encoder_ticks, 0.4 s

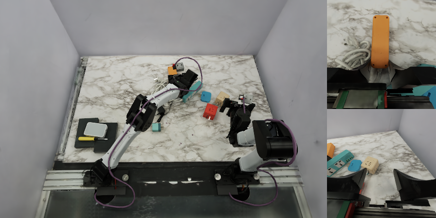R joints 1 89 11 70 14 3, 356 -336 90, 96 -23 -15, -24 -97 -3, 89. L joints -42 152 130 -29 -40 -39, 523 -41 22, 79 16 -59, 19 -98 0, 50. Camera -168 41 960, 49 -1 -87, -1 -100 0
2055,3061,2169,2844,2211,2085,89,1565,3778,3527,1723,1588,1601,50

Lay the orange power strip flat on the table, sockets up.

2055,3061,2169,2844,2211,2085,89,1568,3783,3533,1730,1605,1612,8
